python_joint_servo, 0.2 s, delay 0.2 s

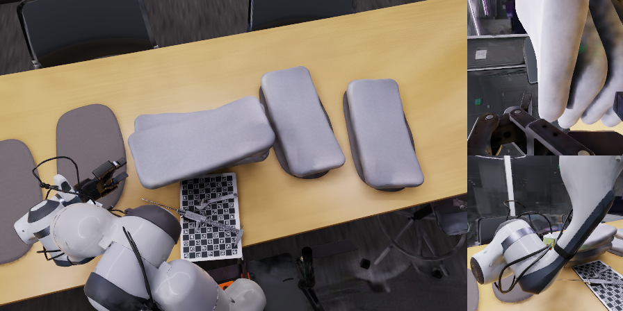R joints 46 25 12 -114 -73 84 54, 484 280 189, 62 -76 -20, -9 18 -98, 87. Camera -5 -5 1299, 42 -5 -91, -7 -100 2
arm.servo_j([0.809, 0.442, 0.210, -1.991, -1.277, 1.459, 0.944])
arm.gripper.move(0.087)

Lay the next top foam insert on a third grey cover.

arm.servo_j([0.894, 0.512, 0.197, -2.050, -1.353, 1.308, 1.008])
arm.gripper.move(0.088)
